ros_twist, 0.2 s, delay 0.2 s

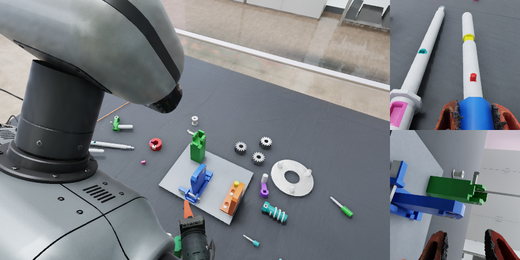R 186 -77 155, 72 62 -32, 24 20 95, 21. L 188 454 41, 43 -85 -30, -90 -44 -3, 18. Camera 4 -197 696, 57 33 -76, 50 -87 0

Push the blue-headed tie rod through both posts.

right_twist: {linear: {x: 0.000, y: 0.000, z: 0.000}, angular: {x: 0.00, y: 0.00, z: 0.00}}
right_gripper: {position: 0.021}
left_twist: {linear: {x: 0.103, y: -0.223, z: 0.079}, angular: {x: 0.41, y: 0.19, z: 0.56}}
left_gripper: {position: 0.000}
